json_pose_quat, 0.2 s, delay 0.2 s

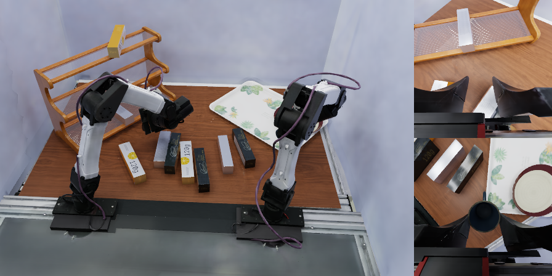R 282 -382 136, 40 58 -71, 82 -57 -1, 70. L 362 146 78, 68 58 -45, 63 -78 -5, 59. Camera -719 -123 1005, 74 3 -67, 5 -100 1
{"right": {"position": [0.282, -0.382, 0.136], "rotation": [0.181, -0.820, -0.425, -0.339], "gripper": 0.070}, "left": {"position": [0.362, 0.146, 0.078], "rotation": [0.196, -0.807, -0.270, -0.487], "gripper": 0.059}}

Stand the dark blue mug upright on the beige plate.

{"right": {"position": [0.423, -0.428, 0.167], "rotation": [0.136, -0.867, -0.321, -0.357], "gripper": 0.029}, "left": {"position": [0.308, 0.028, 0.102], "rotation": [0.138, -0.826, -0.190, -0.513]}}
